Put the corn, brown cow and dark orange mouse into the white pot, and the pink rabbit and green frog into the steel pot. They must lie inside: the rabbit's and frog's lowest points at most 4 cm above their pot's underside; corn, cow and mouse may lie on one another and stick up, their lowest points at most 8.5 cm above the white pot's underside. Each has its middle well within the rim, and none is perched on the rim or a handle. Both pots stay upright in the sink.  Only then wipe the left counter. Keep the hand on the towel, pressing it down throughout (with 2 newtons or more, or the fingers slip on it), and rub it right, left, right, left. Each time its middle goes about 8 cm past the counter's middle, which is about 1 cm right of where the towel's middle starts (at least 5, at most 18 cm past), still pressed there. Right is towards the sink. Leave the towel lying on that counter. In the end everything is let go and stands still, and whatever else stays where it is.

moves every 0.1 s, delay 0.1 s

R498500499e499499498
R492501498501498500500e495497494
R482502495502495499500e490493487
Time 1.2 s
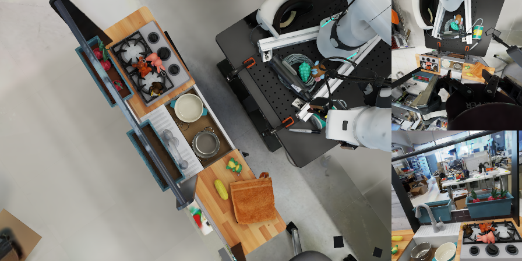C589 R588738260483598510564518425090e664661353

R468504492503491499500e481488477
R451506488503488498500e472484467
R437509485504485497500e460481458
R424514484505483496500e449480452
R413519484505480495500e437481448
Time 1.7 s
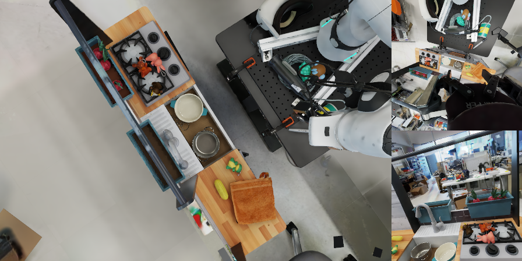C589 R575741258483598511574520436090e657657345

R404526487505478495500e426484447
R396534492505477494500e416490449
R389542499505475493500e408497452
R384551507505474493500e400505457
R381560516504473492500e394514465
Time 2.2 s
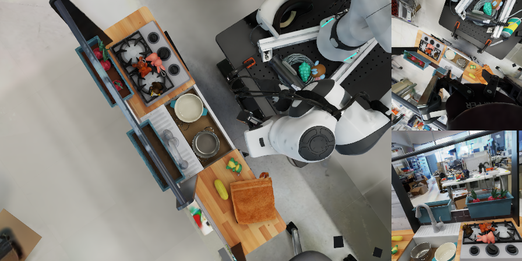C589 R540753259486598514590519460090e633654330

R380569526503473492500e392523473
R413551518502480495500e420521482
R415556524501480495500e420528491
R416562532500477495500e420535500
R411574546500474495500e415544507
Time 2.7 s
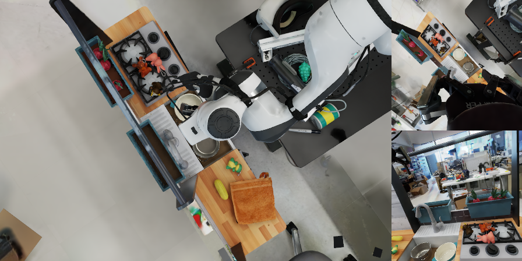C589 R506776272491599514599511487090e602661323

R410588559499474495500e411554515
R433568542499482496500e433544513
R439572545498482496500e437549518
R444573548498480497500e442553522
R446580558498478498500e445558528
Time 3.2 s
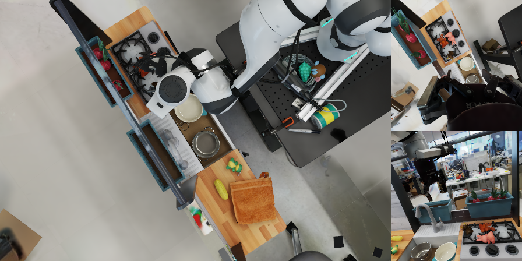C589 R483805293495599513599503513090e577677329

R451586567498478498500e447563534
R459587567497480498500e453564536
R467581560497482499500e462562534
R473570550497484500500e470556530
R479557539498486501500e478548524
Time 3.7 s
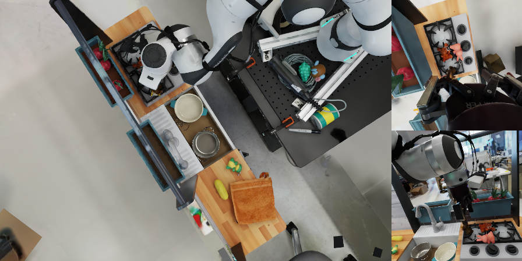C589 R473836319498599510593498536090e562695340

R482542528498488501500e485537518
R484527517499491502500e490526511
R485513508499494502500e494516506
R487504503499496503500
R488500501499497503500
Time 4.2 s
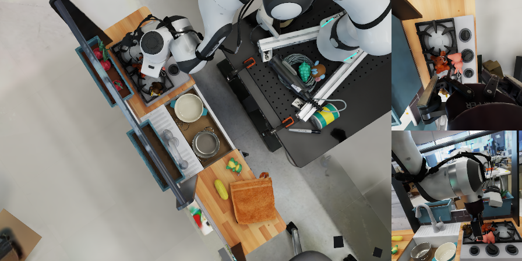C589 R472847327499600508590498544090e558705345

R490499500500498503500
R491499500500498502500
R491499500
R492500500
R495501500
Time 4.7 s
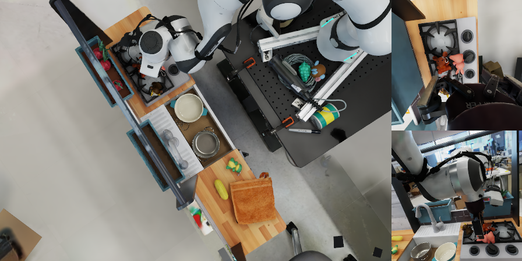C589 R470847327497600508589499545090e558706345

R497502500
hold
hold
hold
hold
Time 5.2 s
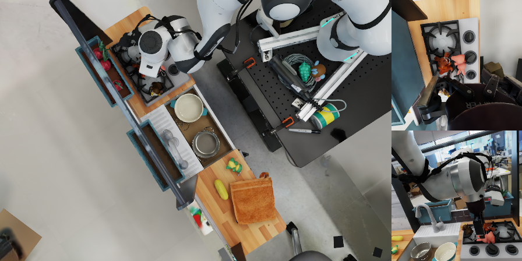C589 R469847327497600508589499546090e557706346

hold
R500503499500499500484
R498507498500499500484
R497511497500498500471
R495513496500498500481
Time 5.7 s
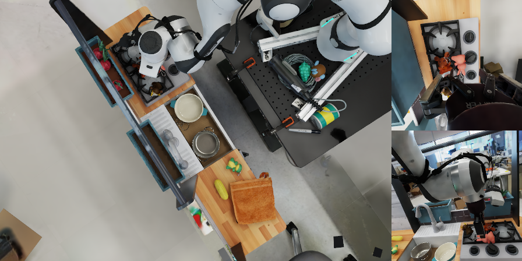C589 R469848327496600508589499546074e557708346

R495515496500497500469
R494515496500497500476
R495517496500498501486
R495517497500499501495
R496517498
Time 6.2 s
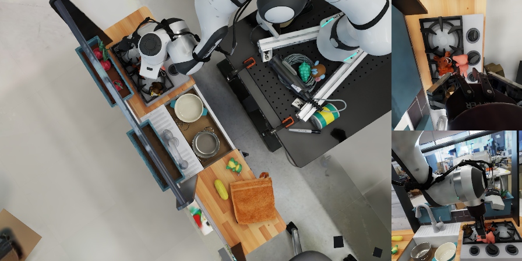C589 R468854326496600507587500549043e555712345

R497515499
R497512500
R497510501
R497509501
R497510501
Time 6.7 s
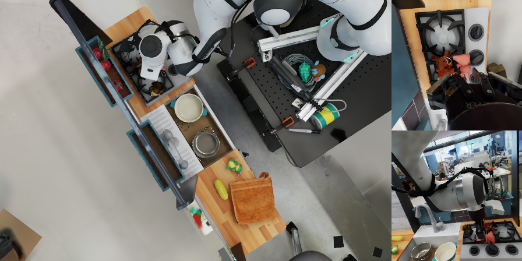C589 R468858325496600506587500549043e554716345

R497509501
R497507502
R497504502
R498502502
R498501502
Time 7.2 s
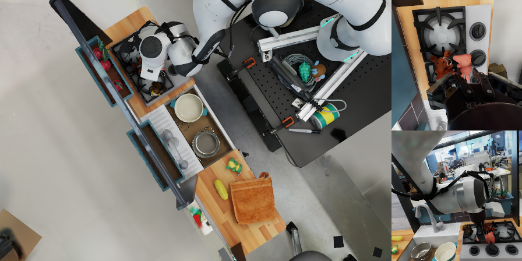C589 R467860325496600506587500549043e554718345

R499501502
hold
hold
hold
hold
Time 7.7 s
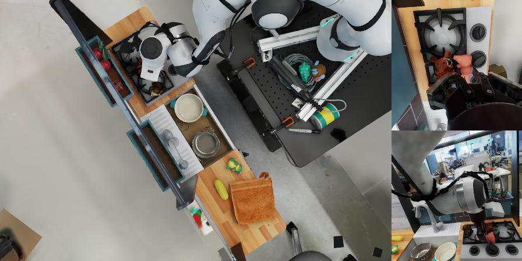C589 R467861325496600508587500550043e554718344

hold
hold
R500499500500501500460
R500499499500501500460
R500500499500501500460
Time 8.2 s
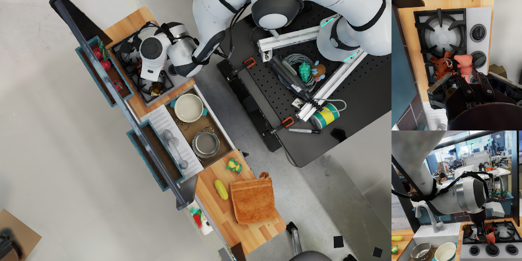C589 R467861325495600508587500550030e554718344

R501500499500501499470
R501500500500500499478
R501500500500500499478
R501500500500500499478
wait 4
R504487500
R507474501
R510463501
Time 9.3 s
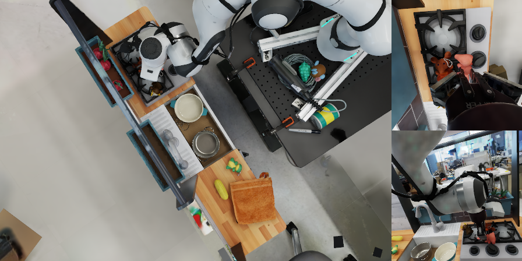C589 R466860326495600508587500549023e554717344

R514454501
R516462501
R517472502
R517483502
R516490501
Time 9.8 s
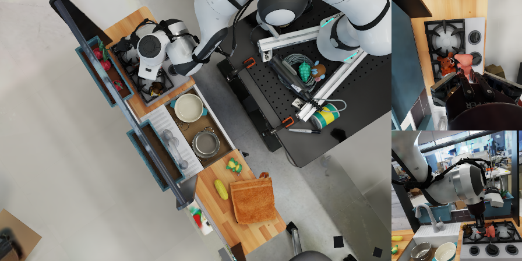C589 R466850326495599509587500549023e556710344

R514493501
R512492501
R509492501
R506493500
R503496499
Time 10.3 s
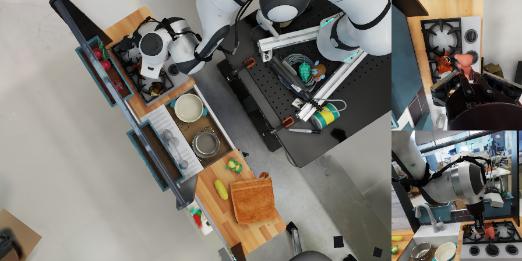C589 R469849326496600508587499549022e557708345

R501499499
hold
R498502499
R498502499
R497502500
R497502500
R497502500
R497502500
R497502500
R497502500
R504503489499503501490
R511504478498506501490
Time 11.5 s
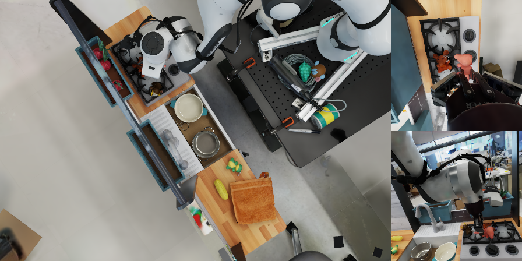C589 R470848326496600508587500549022e557706345

R520505466498509500490
R526504458498511499490
R529502455498512499490
R523498468499509499490
R523497471500509500490
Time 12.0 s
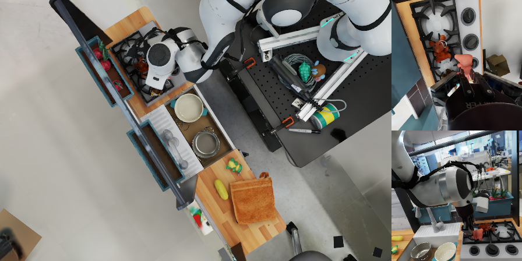C589 R477851311497600504592501538022e557706341

R524496472500511500490
R527497467499512500490
R522496475500509500490
R523498474500509500490
R523499473500510500490
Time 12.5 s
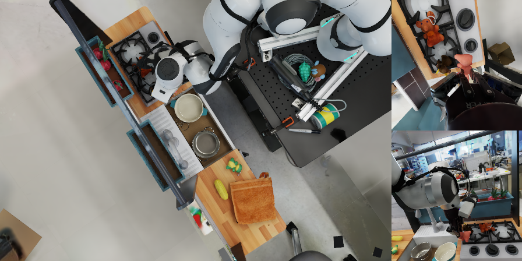C589 R484852299498600500596502527022e557705335

R525501468500512500490
R520499477501509500490
R520500475501509500490
R520501473501510500490
R522503468501512500490
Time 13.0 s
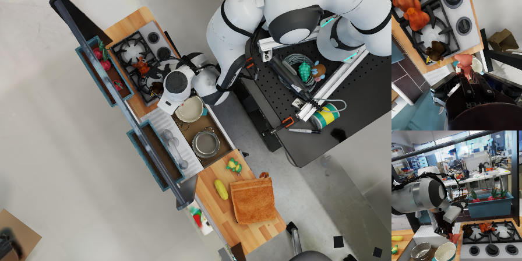C589 R491855287499600497599501515022e558704329

R518501476501509500490
R518503474501509500490
R519504472500510500490
R521506468500511501490
R517506475500509501490
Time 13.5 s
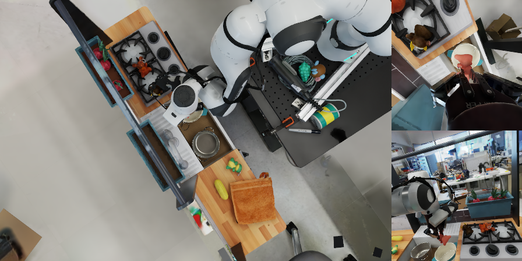C589 R498856274500600495600500502022e559705322

R518508473500509500490
R518509470500510500490
R520511466500511500490
R515510474500509501490
R516511471500509501490
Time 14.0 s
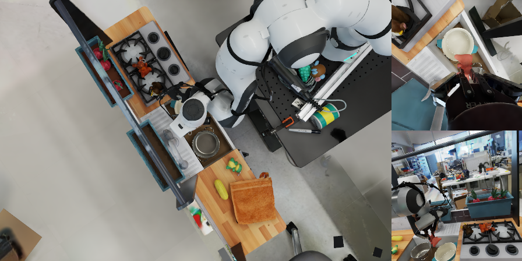C589 R505858262500600493599500490022e560706315

R516511470500510501490
R519512465499511500490
R514510473500509500490
R513515472500509500490
R512519471500510501490
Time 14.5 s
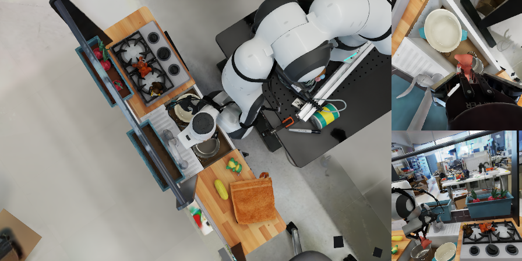C589 R512861250500600491598498478022e562708307

R511522470499510501490
R510531473500507501490
R507539477501504501490
R501533486
R497535492
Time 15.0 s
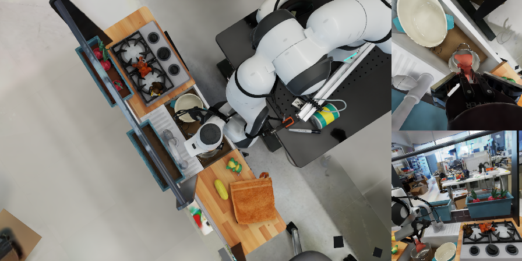C589 R517869241500599490596497471022e563714300

R495534496
R494532498
R495526498
R495523497
R496520496
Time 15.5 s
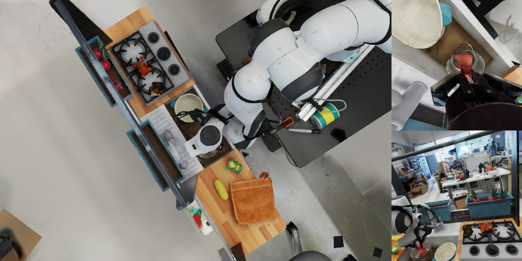C589 R517878241500599489595497469022e562723298

R496519496
R497518497
R497517497
R497513498
R497513498
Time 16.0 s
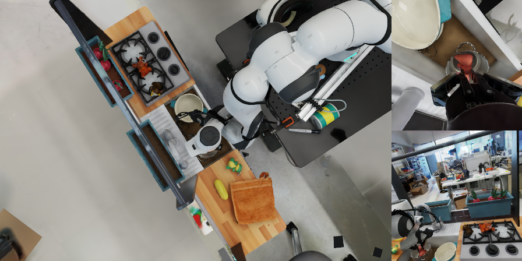C589 R517883241500599489595497469022e562727297

R497513498
R498513498
R498511498501499502514
R498508498501499502514
R498506499501499502514
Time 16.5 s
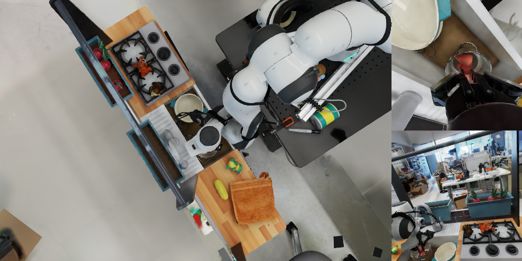C589 R517885241499599489595497469029e562730297

R498505499502499502507
R498505499
R499505498
R500504498
R500503500
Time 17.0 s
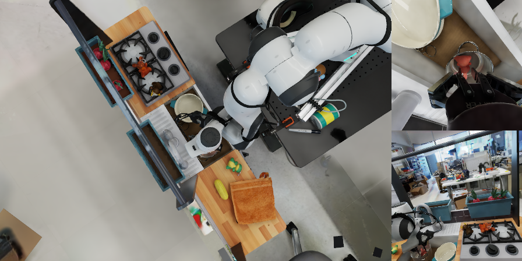C589 R516886240498600490595499470036e563731296

hold
R499500502
hold
hold
hold
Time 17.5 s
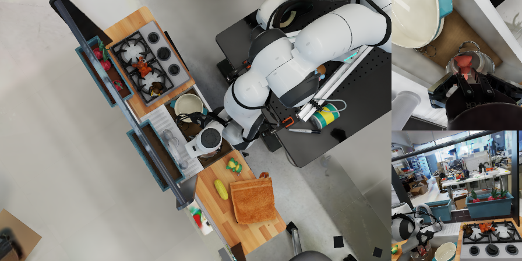C589 R516887240497600491595500470036e563729295

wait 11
R501487500
R501475500
R502455500500496500500
R503437502501492501500
R509427500503485503500
R515423498505479504500
R526437491507477504505
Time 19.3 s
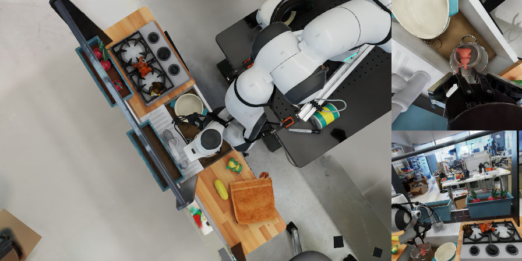C589 R514869236495599489597503478036e565718295

R533453484507478504505
R536468480507480504500
R536480476507480505500
R532487475507480505500
R527490475507481506500
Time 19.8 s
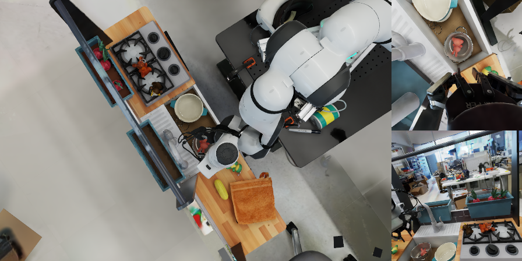C589 R526857225493599491600507501041e572706291

R520491472506481506500
R514490468506481507500
R508490466506481507500
R501491465506482508506
R496494466506484507506
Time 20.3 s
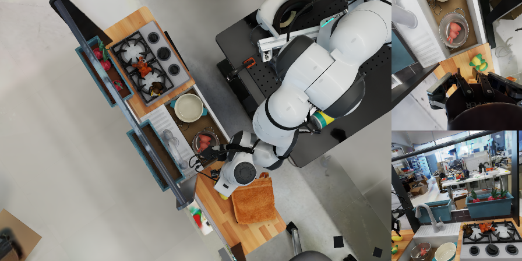C589 R535854212490599493597512521042e578705284

R493497470505485507500
R491500474504487506500
R491504478504489505500
R491505482504490505500
R491505484503491504500
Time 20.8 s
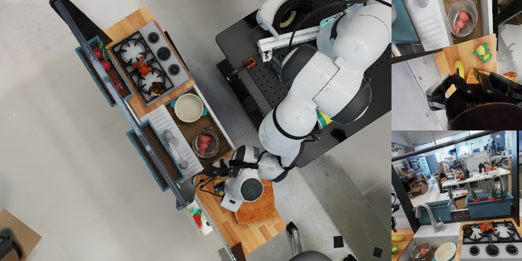C589 R535852203486599494593515533047e581707280

R492505485503492504500
R492504487503493503500
R493504487503493503500
R494503486503493503500
R495503488503494503500
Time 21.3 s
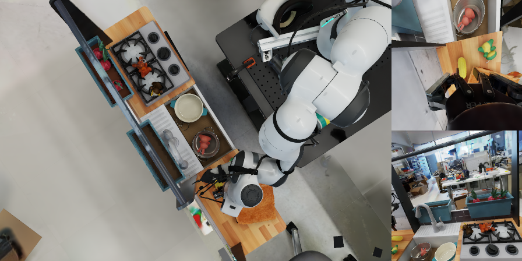C589 R534852199485599494591516538047e581709279

R495503491502495503500
R496504494502496503500
R496504496502496502500
R496504496502497502500
R496503496502497502500
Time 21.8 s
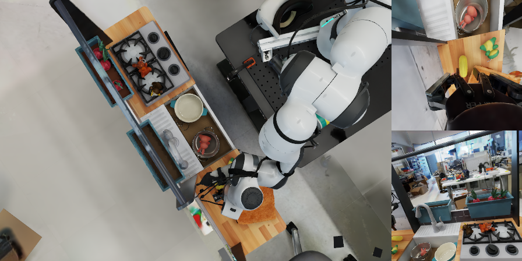C589 R534852198484599494590517540047e582711278

R497503497502497502500
R498502497
R498501499
hold
R498500501
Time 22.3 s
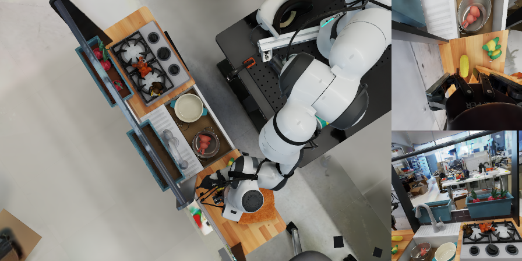C589 R533853196483598495589517543047e582712277

R499499502
R499499502
hold
hold
hold
hold
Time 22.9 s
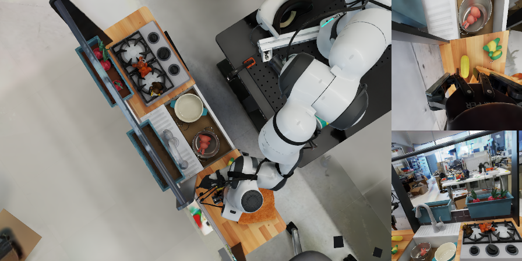C589 R533853197483598496589517543047e582713277

hold
R499510498
R496519497
R496521496
R495524495
R496523494
R496521494
R496519494
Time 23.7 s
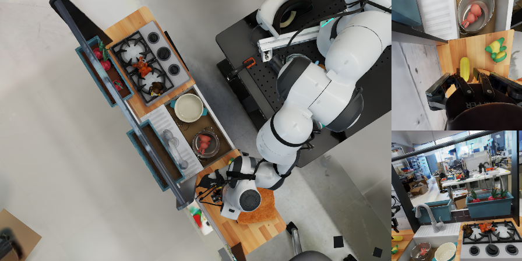C589 R532860197483598497589517543047e581718276

R496516494
R496512494
R497511494
R497511494
R498512494
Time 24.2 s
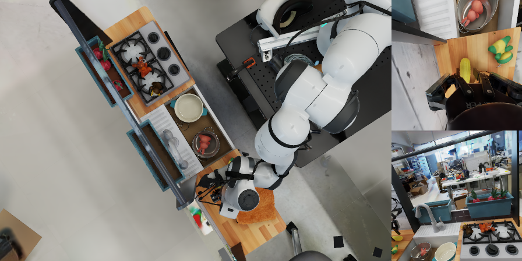C589 R532864197483598497589517543047e581722275

R498511495
R498508495
R498506495
R497504495
R498503495
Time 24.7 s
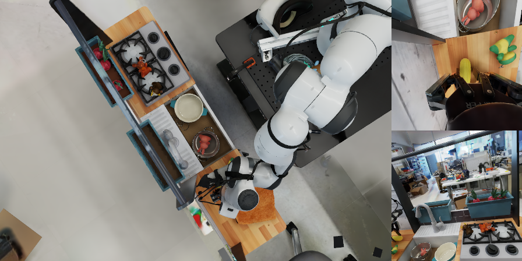C589 R532866197483598497589517543047e581724275

R498503496
R499502497
R499502498
hold
hold
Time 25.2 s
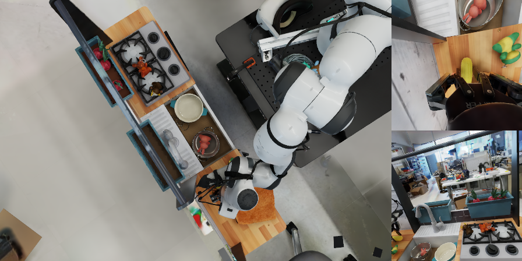C589 R531867196483598496589518543047e581725275

hold
hold
hold
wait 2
R501499501500500500460
R501499501500500500460
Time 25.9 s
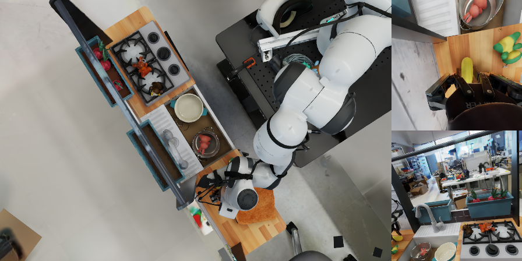C589 R531867195483598495589518543044e581725274

R501499501500500500460
R501499501500500500466
R501499501500501500471
R501499501500501500471
R501499501500501500471
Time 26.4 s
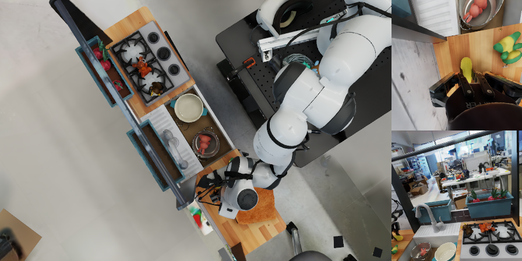C589 R531867195482598495589518543029e581724275

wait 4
R504488503
R508476506
R511468507
R512461509
R510469509
R508478508
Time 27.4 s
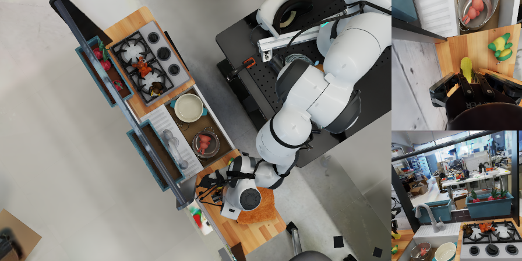C589 R533859196482598494589518542029e582719275

R506488507
R505495506
R503497504
R502497503
R501496502
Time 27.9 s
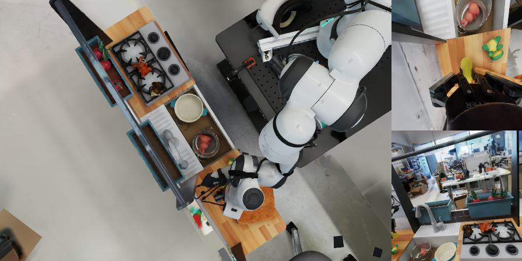C589 R534857197483598495589518542029e582714276

R500496501
R500497500
hold
hold
hold
